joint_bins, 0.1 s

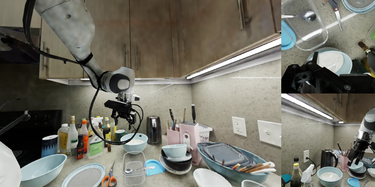R joints 14 -19 -2 -145 18 138 -13, 459 134 242, 15 25 -96, -24 95 21, 88. Camera 55 -248 403, 85 52 8, 53 -85 -3

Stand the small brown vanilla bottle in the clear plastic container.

131 133 127 131 132 130 117 255
